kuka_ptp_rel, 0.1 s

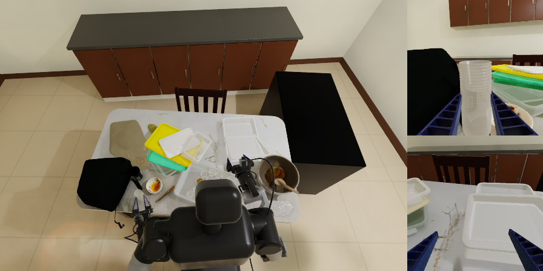R joints 11 -19 6 -136 -10 39 -80, 438 -210 173, 96 16 -25, 16 -99 -2, 103. L joints 41 34 -18 -101 45 -63 108, 239 383 140, 95 18 26, 18 -98 0, 41. Camera -88 31 1330, 52 -4 -85, -7 -100 0

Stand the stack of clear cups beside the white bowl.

L: PTP_REL {A1 -0.53, A2 -0.27, A3 -0.26, A4 0.93, A5 -0.17, A6 -0.28, A7 -0.17}
L: GRIP(30.7)
